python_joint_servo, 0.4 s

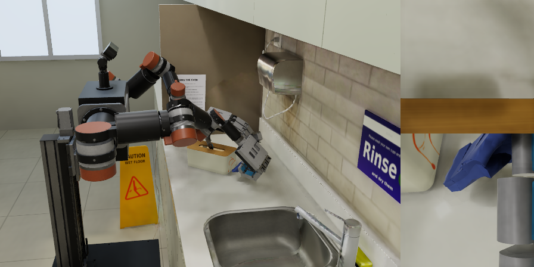R joints 1 96 139 53 66 -52 -49, 608 -157 102, -32 72 -61, -23 57 79, 0, tips -97 -78 126, -87 -92 122, -50 -87 90, -26 -103 87. L joints -44 111 -160 78 -49 -50 98, 533 38 113, 14 37 -92, 99 -8 12, 143, tips -103 37 147, -157 205 126, -125 219 128, -95 235 127. Camera 173 -1768 840, 13 93 -34, 99 -14 0
right.servo_j([0.019, 1.682, 2.426, 0.926, 1.151, -0.914, -0.856])
right.gripper.move(0.000)
right.move_thumb(-0.097, -0.078, 0.126)
right.move_index(-0.087, -0.092, 0.122)
right.move_middle(-0.050, -0.087, 0.090)
right.move_ring(-0.026, -0.103, 0.087)
left.servo_j([-0.773, 1.943, -2.799, 1.363, -0.848, -0.880, 1.717])
left.gripper.move(0.143)
left.move_thumb(-0.103, 0.037, 0.147)
left.move_index(-0.157, 0.205, 0.126)
left.move_middle(-0.125, 0.219, 0.128)
left.move_ring(-0.095, 0.235, 0.127)

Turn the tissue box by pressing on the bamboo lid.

right.servo_j([-0.180, 1.629, 2.585, 0.708, 1.081, -0.483, -1.079])
right.move_thumb(-0.097, -0.078, 0.125)
right.move_index(-0.087, -0.093, 0.122)
right.move_middle(-0.050, -0.087, 0.089)
left.gripper.move(0.144)
left.move_index(-0.158, 0.206, 0.126)
